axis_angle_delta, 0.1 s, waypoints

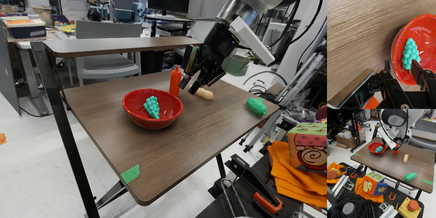R 556 86 94, 12 46 -88, 24 85 48, 37. Camera 260 426 291, 63 -57 -53, -60 -79 13

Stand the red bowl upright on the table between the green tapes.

position: 0.5 1.3 -3.2; rotation: -0.59 0.36 0.72 0.7; gripper: 3.8
